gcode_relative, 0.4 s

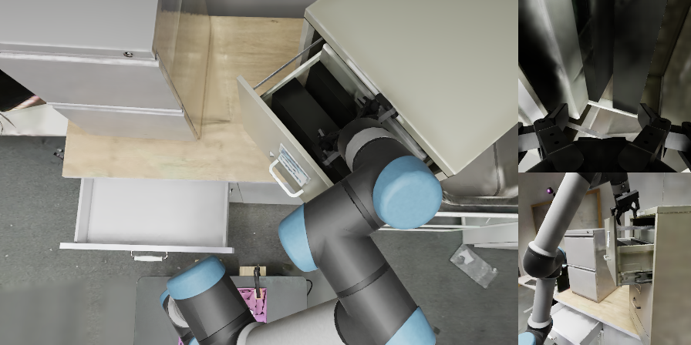R 502 -283 731, 60 7 -80, -56 75 -35, 78. Camera 266 -135 1414, 20 0 -98, 1 -100 0

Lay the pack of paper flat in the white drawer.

G91 G1 X-0.4 Y1.6 Z-18.5 A2.5 B3.3 C0.1 S78.5
